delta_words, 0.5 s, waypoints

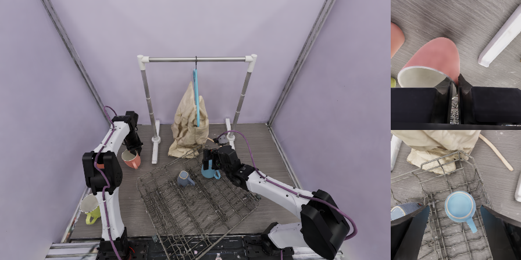R 86 693 443, -33 49 81, 94 15 29, 88. L -320 738 506, -14 98 14, 86 5 51, 8. Camera 851, 0 73 68, 100 0 0

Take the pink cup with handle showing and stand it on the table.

R right 5 down 23 near 7 tipnear 1 tipright 4 open 1 L left 5 down 18 near 9 tipnear 3 tipleft 1 close 8
